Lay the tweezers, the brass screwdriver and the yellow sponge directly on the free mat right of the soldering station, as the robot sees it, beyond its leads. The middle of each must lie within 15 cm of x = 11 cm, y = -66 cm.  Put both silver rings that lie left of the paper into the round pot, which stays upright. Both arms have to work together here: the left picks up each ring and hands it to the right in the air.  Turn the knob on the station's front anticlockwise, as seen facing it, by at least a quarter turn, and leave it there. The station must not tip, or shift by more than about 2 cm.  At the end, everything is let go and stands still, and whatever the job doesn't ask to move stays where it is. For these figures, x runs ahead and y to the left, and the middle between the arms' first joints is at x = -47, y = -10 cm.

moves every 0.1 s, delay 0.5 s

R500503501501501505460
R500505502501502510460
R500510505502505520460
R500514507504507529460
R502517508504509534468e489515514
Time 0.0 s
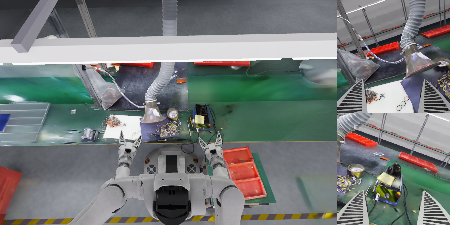C559 R562778374497539592594469516119e542738213 L433773376499534594595530490119e383714233

R503518509504510535492e496515513
R501520509504509535500
R502519509504510536500
R503518509505510536500e492514517
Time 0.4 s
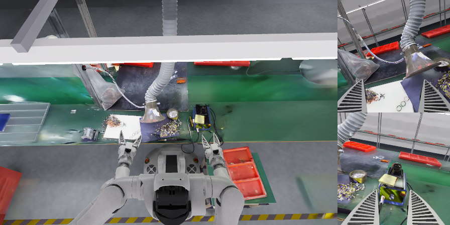C559 R561782376492535593599496510040e537741217 L433773376499534594595530490119e383714233

R502520509504509537500e500514513
R503522508504509535500
R500521509504509536500
R500520509504509537500e498512515
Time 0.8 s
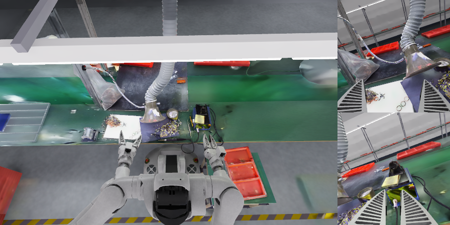C559 R561790379489525596588547498031e532747223 L433773376499534594595530490119e383714233

R500520510504509537500e504513512
R499525513503506536500
R498526518504505536500
R497526523504503534500
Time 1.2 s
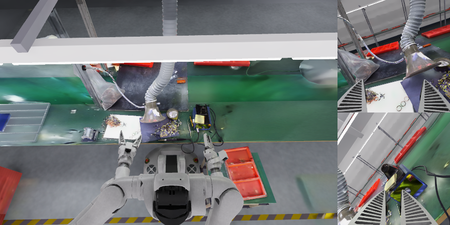C559 R561798382492514599551585493031e528753230 L433773376499534594595530490119e383714233

R496525525505501533500e522526524
R497518520504500524500e527520513
R499515513502500514500
R501506507501500507500
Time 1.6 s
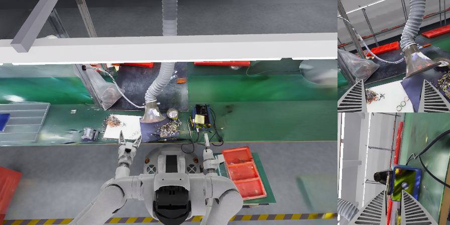C559 R561807387497505600499600495031e529759238 L433773376499534594595530490119e383714233

R498500504e506502500
R499499501e505501497
hold
R502502499
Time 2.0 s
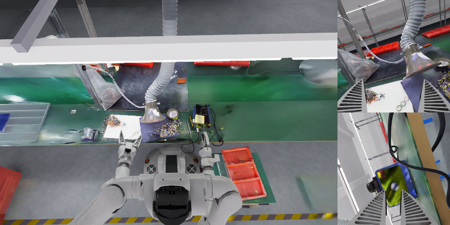C559 R560814394498500600465594499031e534766245 L433773376499534594595530490119e383714233

R502501499
hold
hold
hold
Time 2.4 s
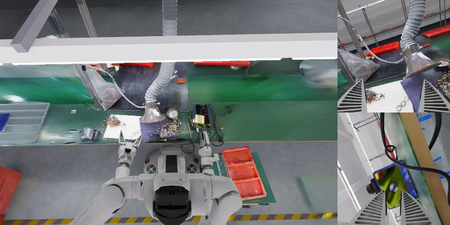C559 R560815395497499600461592500031e536768246 L433773376499534594595530490119e383714233

hold
hold
R500500508
R500500515
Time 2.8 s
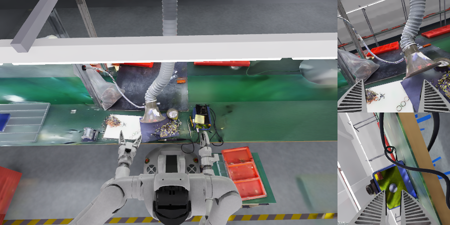C559 R560815395498499600461592500031e536768247 L433773376499534594595530490119e383714233

R500500520
R500499521e515508507
R500499518e517507503
R502501514
R500500508500500499483
R498499504500500500483
R499500501500500500494
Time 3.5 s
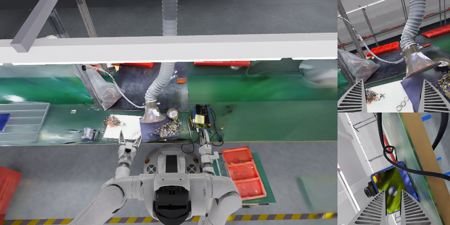C559 R560815401498499600461592500031e537769249 L433773376499534594595530490119e383714233

R499500501500500500495
R499500501500500500494
R499499501500500493504
R499499501500500486500
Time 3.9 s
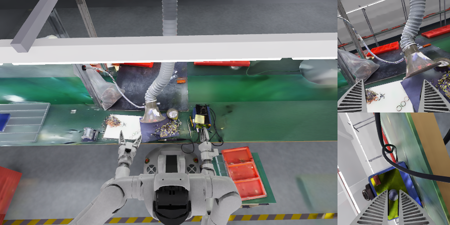C559 R561815405498500600461592500021e540771251 L433773376499534594595530490119e383714233

R499500501500500472500e509500494
R499500501500500462500e511500493
R500500501500499456500
R500500500500500455500
R500500500500500454500
R500501500500500454500
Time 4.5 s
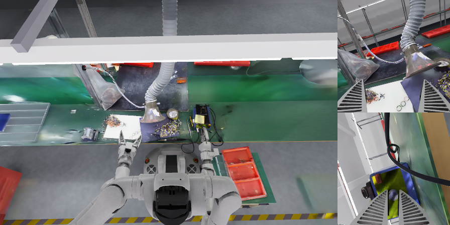C559 R560815405499500600482598500021e541771250 L433773376499534594595530490119e383714233

R500501501500500454500
R500501500500500454500
R500502500500500457500
R500502500500500459500e502503506
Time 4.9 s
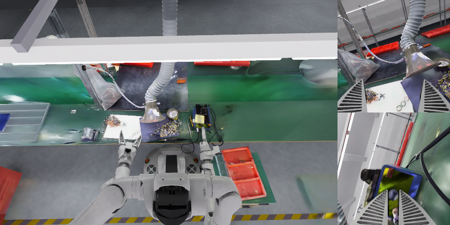C559 R561815405498500600546589501021e544771248 L433773376499534594595530490119e383714233

R501502500500500470500e500502505
R500503500500500481500
R500503500500500490514
R501503501499500497511
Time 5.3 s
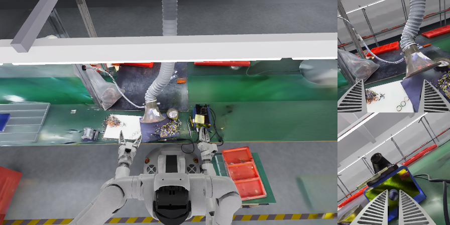C559 R561814405498500600591541502021e546772249 L433773376499534594595530490119e383714233

R501502501499500499507
hold
hold
hold
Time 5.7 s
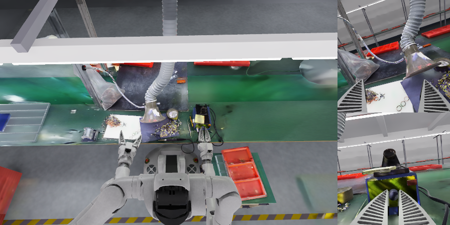C559 R561814405498500600599512502023e547772250 L433773376499534594595530490119e383714233

hold
hold
hold
hold
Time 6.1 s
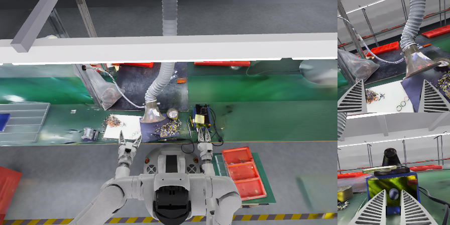C559 R561815405498500600599510502031e547772250 L433773376499534594595530490119e383714233

R500500491
R500500481
R498495472497497499540
R495490467493495497540
R492486476486491495532
R489483487482488494515
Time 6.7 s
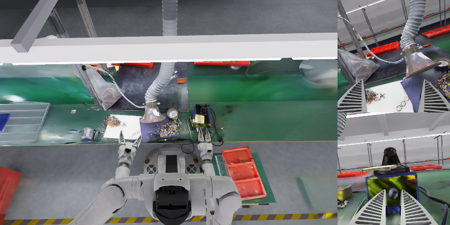C559 R561815405498501600599510502031e547772248 L433773376499534594595530490119e383714233

R487479492482487494507
R485480493482487494500
R484480494482487494500
R484480495483487495500
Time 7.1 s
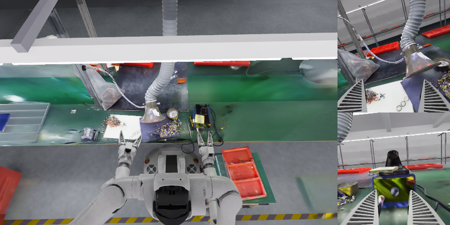C559 R560811395492511599600506507075e552766237 L433773376499534594595530490119e383714233

R484480497485489495500
R485479499486490495500
R487481503489493496500
R490482508492496497500
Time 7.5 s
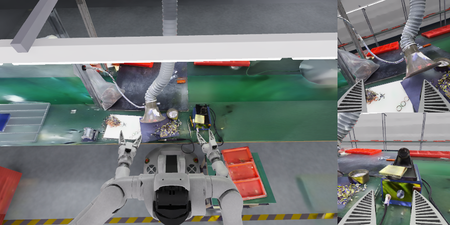C559 R557803392478538590597500523081e566762233 L433773376499534594595530490119e383714233

R493486510495500498500
R496488512497503499500
R494492510498504500500
R501495511499506499500
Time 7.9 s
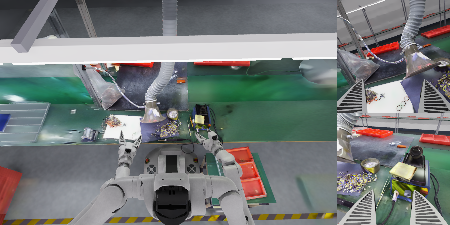C559 R553797391472556578594499535081e577767245 L433773376499534594595530490119e383714233

R502498513500508499500
R499499514500509500500e495505517
R498499517501512501500e481509518
R499498522502515502500
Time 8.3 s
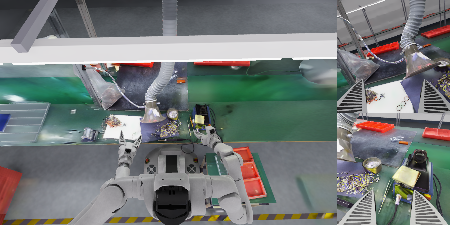C559 R550793394474562574594500534081e580774264 L433773376499534594595530490119e383714233

R497498528503520503500
R497498533503524503500e429511522
R498496529503521503500e432504518
R496496523503515503500
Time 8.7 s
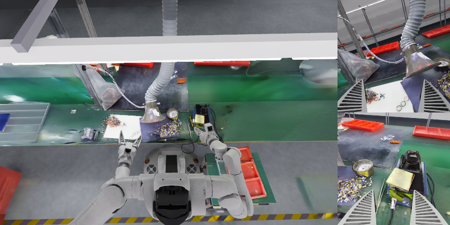C559 R553793400488563577598497518081e577776273 L433773376499534594595530490119e383714233

R494498512502508503500
R495499504501502502500e486498502
R497500501
R495501500
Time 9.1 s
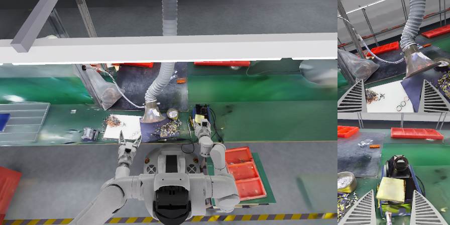C559 R554793409509560579600497492081e560779279 L433773376499534594595530490119e383714233

R496501500
R496501500
R496501500
R497501500
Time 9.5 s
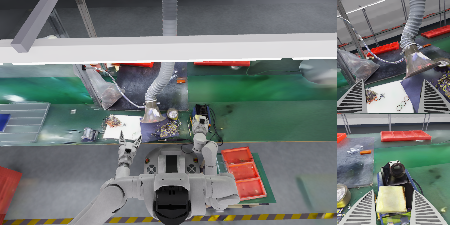C559 R554792414516559579598499481081e548779281 L433773376499534594595530490119e383714233

hold
hold
hold
hold
R501505506
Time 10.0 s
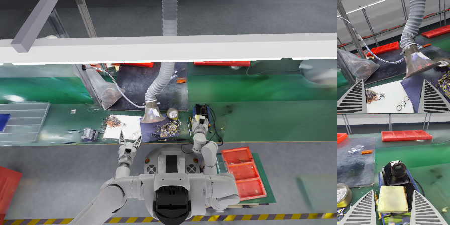C559 R553792414516559579598499481081e547779281 L433773376499534594595530490119e383714233

R502511512499501500500
R504512512e494499503
R502510509e494499498
R499508503500501501488
R500505501500501501488
R500504501501501500495
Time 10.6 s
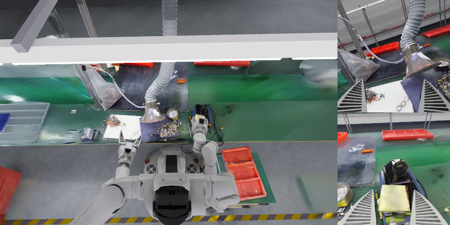C559 R553795415515560579598499481081e547779281 L433773376499534594595530490119e383714233

R501504500
R502504500e494499496
R502504500e491499498
R498503499
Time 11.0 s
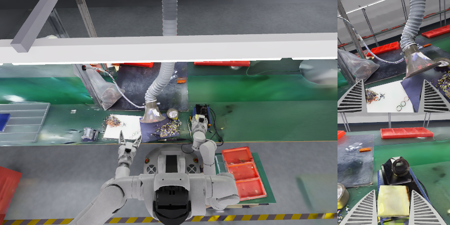C559 R553798418516560579598500480068e546779281 L433773376499534594595530490119e383714233

hold
R499501499499499500487
R500501499499499500487
R499501500500500500492
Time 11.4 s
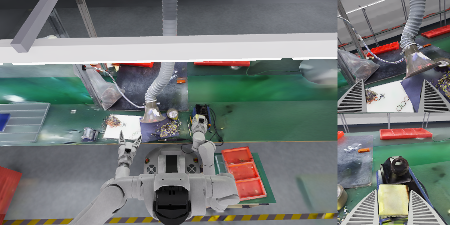C559 R554799418517559579598500479068e546779279 L433773376499534594595530490119e383714233

R499501500500500500492
R500501500500500500492
R503494497
R505486494
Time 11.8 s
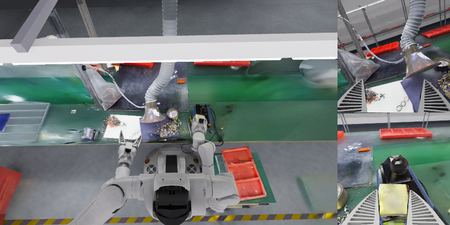C559 R554799418517559579598499480064e545779279 L433773376499534594595530490119e383714233

R507480493
R507478494
R504485497
R502493500
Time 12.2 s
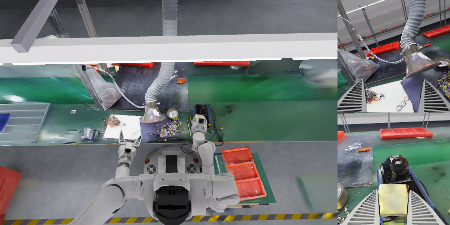C559 R553799417516559579598499480064e544778280 L433773376499534594595530490119e383714233

R501497501
R501497501
R501497501
R501497501
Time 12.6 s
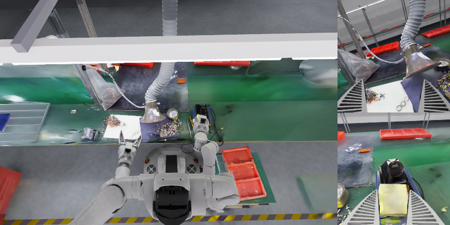C559 R555793414516559579598499480064e543778281 L433773376499534594595530490119e383714233

R501497501
R501498500
hold
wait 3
R509500499500498500490
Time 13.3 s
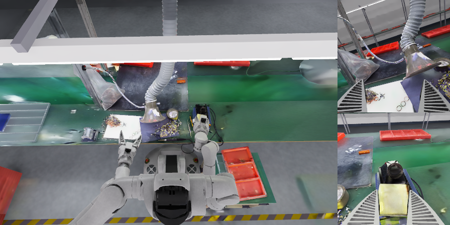C559 R556792415516559579598499480064e543778282 L433773376499534594595530490119e383714233

R517500498501496500490
R537500496503492499490
R547501494505489500490
R557502492505488498490
R558506490505486498490
R560511491503487498490e568465453
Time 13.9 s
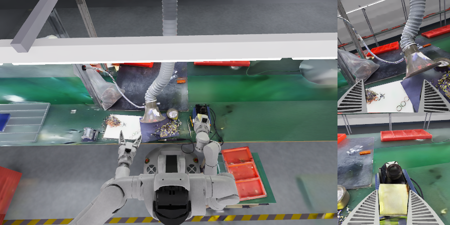C559 R558792415515559580598500482064e548778280 L433773376499534594595530490119e383714233

R561515491501490497490
R561518495500493498490
R561520499499495499490
R561523503498499499490
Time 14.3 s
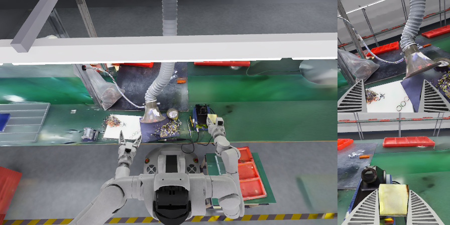C559 R581790414499551586600503499063e577774268 L433773376499534594595530490119e383714233

R561524507497502498490
R561523510496503498490
R561522511496503498504
R559523511496503499500
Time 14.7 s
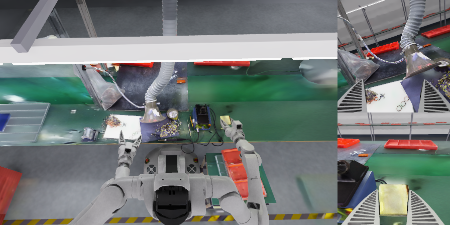C559 R606796412490549586599502511063e596764259 L433773376499534594595530490119e383714233

R560523512496503499490
R554521512497503498490e508497536
R548518512497503498504e505498535
R529519511
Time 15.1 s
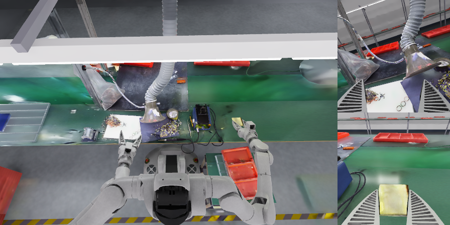C559 R630806415494554584600501507063e603761267 L433773376499534594595530490119e383714233

R518518511500501499490
R508519509
R505518508500500500504
R502512505
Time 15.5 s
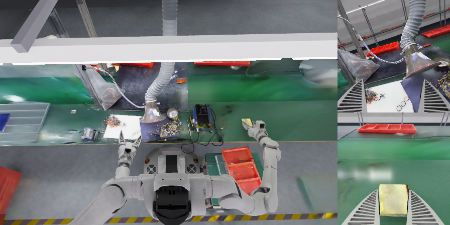C559 R651817419498559581600500503063e606760278 L433773376499534594595530490119e383714233

R500506503500499499490
R499503501500499499519
R499503499500499500519
R499503499500500500513
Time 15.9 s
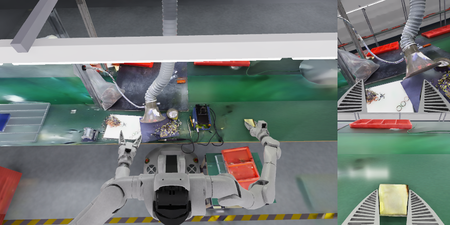C559 R656824422499559580600500501063e606760286 L433773376499534594595530490119e383714233

R499502499
R499502499
R501502498
R501502499
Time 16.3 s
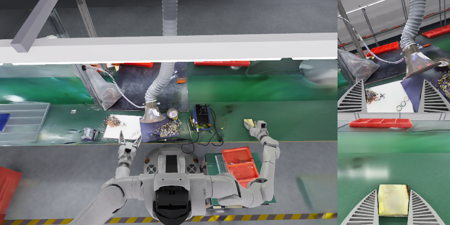C559 R656826423499559581600500502079e605761288 L433773376499534594595530490119e383714233

hold
hold
hold
hold
